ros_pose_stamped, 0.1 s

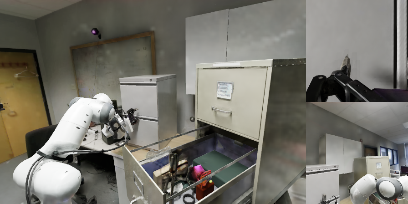R 817 254 375, 91 -30 29, 31 3 -95, 88. Camera -155 -573 764, 80 55 -23, 56 -83 -5
pose: {position: {x: 0.8174, y: 0.2539, z: 0.3746}, orientation: {x: -0.318, y: 0.503, z: -0.618, w: 0.513}}
gripper: {position: 0.0876}

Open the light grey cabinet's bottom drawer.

pose: {position: {x: 0.8136, y: 0.2525, z: 0.3875}, orientation: {x: -0.308, y: 0.498, z: -0.624, w: 0.518}}
gripper: {position: 0.0875}
